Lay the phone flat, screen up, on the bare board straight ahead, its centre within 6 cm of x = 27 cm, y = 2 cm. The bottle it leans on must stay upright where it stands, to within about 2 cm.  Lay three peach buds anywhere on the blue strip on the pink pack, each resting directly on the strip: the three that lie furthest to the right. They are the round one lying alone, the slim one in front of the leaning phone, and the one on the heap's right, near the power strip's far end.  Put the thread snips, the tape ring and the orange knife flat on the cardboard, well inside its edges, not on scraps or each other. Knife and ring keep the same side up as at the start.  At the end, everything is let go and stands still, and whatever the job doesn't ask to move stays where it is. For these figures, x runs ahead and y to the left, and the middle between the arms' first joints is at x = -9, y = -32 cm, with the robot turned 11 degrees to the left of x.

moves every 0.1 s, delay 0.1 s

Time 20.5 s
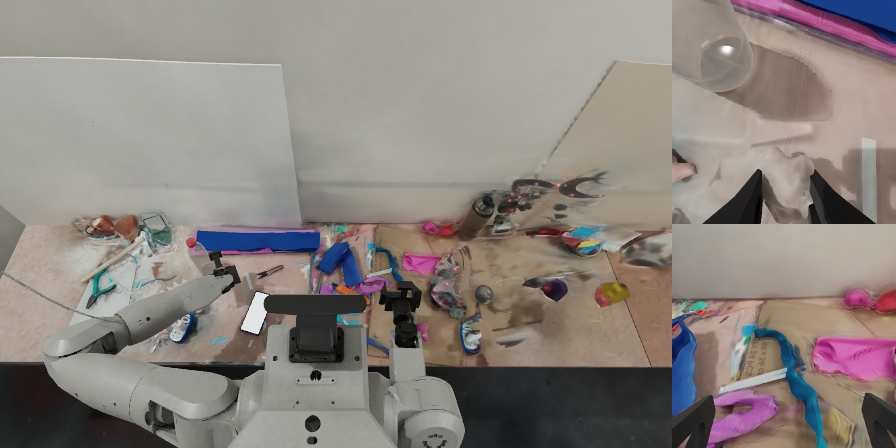C558 R559821388502535594600501497089e550812229 L403843405478586545591502541025e348751308

L507491536501496500500
L503490537500496500500
L502486539501496500500
L500486537501496500500
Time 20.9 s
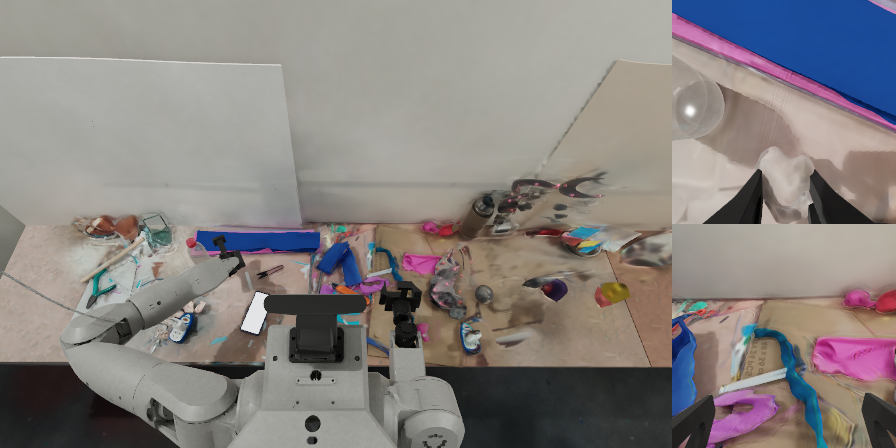C558 R559821388502535594600501497089e550812229 L405841418476587544589501545025e353753317

L496483539501496500500
L495477544503496500500
L495478542503496500500
L495483536501496500500
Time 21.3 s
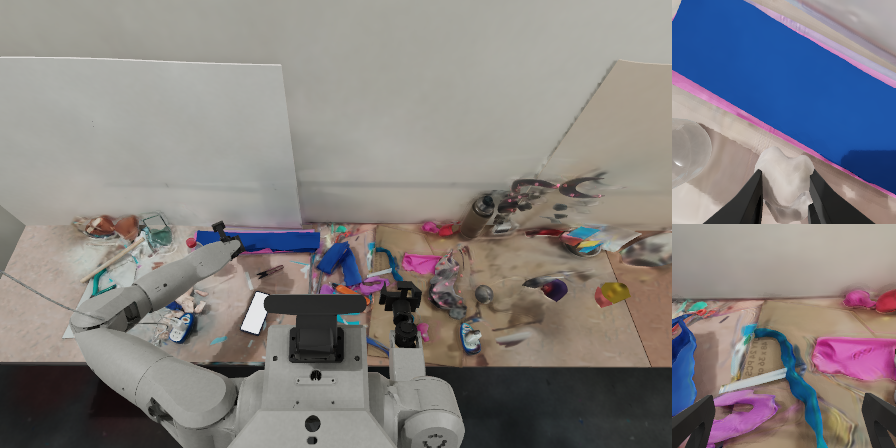C558 R559821388502535594600501497089e550812229 L403837431474586543586501550025e357751327

L498491522
L499499519501499500500
L498506518500498500500
L497511517
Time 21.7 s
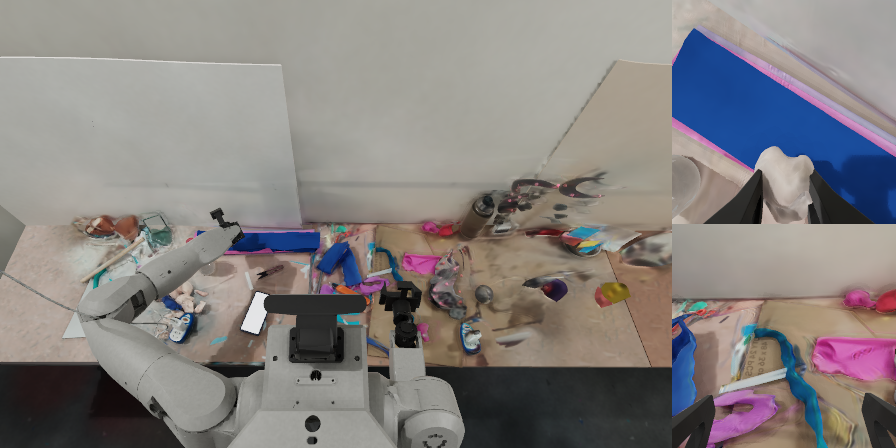C558 R559821388502535594600501497089e550812229 L401834441472586543584501554025e360749333

L500506509e507510504
L502506504e504510499
L500510500
L500512499
